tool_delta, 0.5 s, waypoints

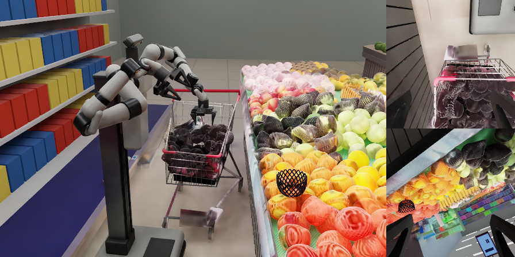R -40 369 1457, 78 62 -10, 42 -40 81, 89. L 60 652 1866, 4 100 -2, -98 5 19, 89. Base. Camera 628, 0 34 94, 100 0 0

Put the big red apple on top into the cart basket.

R492487530513503528500 L484482477502504487500 B500500498
